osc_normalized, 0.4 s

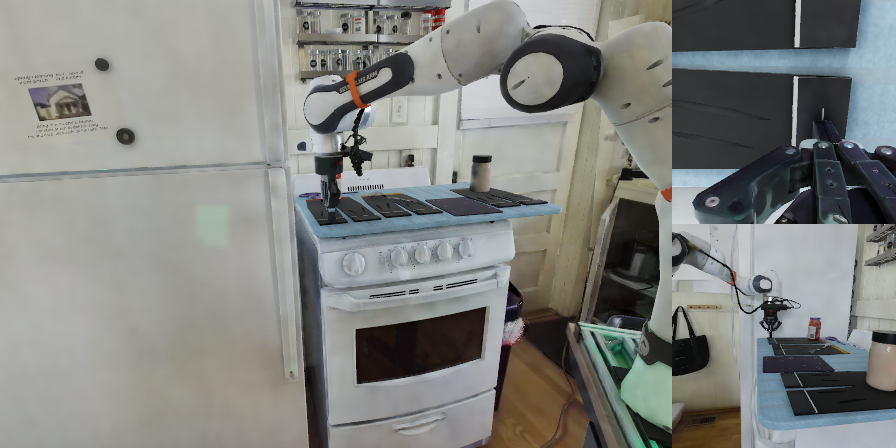R 187 695 67, 0 0 -100, -81 -58 0, 1. Camera -641 331 311, 88 37 -28, 38 -92 -4

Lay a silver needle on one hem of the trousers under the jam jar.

[0.001, -0.002, -0.001, 0.000, 0.006, -0.007, 0.64]
